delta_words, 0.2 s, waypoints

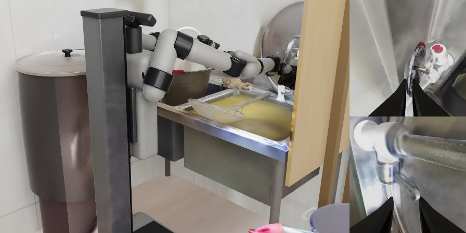R 553 582 1935, 50 69 52, 47 -72 51, 31. L 195 543 2305, 13 68 72, -52 66 -54, 7. Camera 954, 0 36 93, 100 0 0

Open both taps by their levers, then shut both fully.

R left 2 down 1 away 2 ccw 1 L right 1 up 2 tipaway 1 close 7
